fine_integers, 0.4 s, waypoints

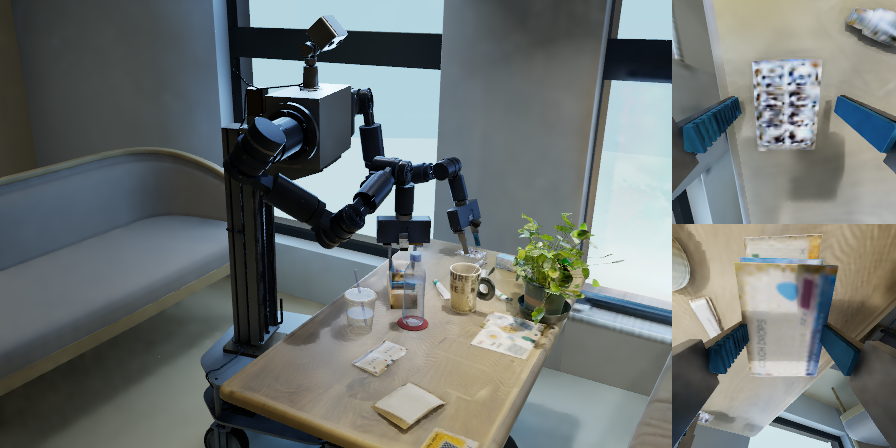R 376 -32 105, 0 0 -100, -95 -32 0, 63. L 539 396 28, 30 -10 -95, -31 -95 0, 88. Base. Camera 768 -1796 899, -30 89 -34, 95 32 0
37644,-3205,10469,25543,-18266,-43,6331,53877,39591,2770,30161,-4738,4944,8845,0,0,0

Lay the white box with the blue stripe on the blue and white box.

37860,-3172,10810,25574,-18280,2,5971,53791,39601,1741,30175,-4743,4871,8611,-2,0,-4
